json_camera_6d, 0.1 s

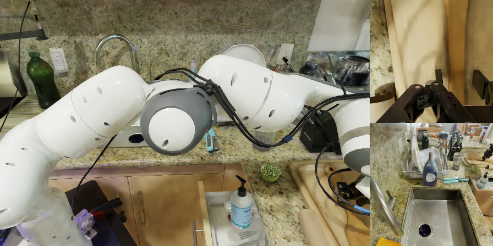R 465 223 674, 5 61 79, 99 9 -13, 46. Camera 612, 0 -84 -54
{"arm": {"position": [0.465, 0.223, 0.674], "rotation": [0.153, -0.788, 0.596, 0.987, 0.090, -0.134], "gripper": 0.046}}

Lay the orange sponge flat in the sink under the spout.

{"arm": {"position": [0.447, 0.174, 0.649], "rotation": [0.111, -0.783, 0.612, 0.993, 0.064, -0.098], "gripper": 0.046}}
